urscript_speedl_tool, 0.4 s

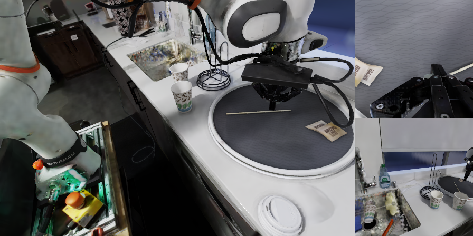R 236 381 418, 9 100 1, -80 7 59, 0. Camera 676, -11 67 73, 99 16 0

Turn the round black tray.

speedl(in_tool([0.000, -0.049, 0.062, -0.01, 0.00, 0.01]), a=5)
rq_move(255)
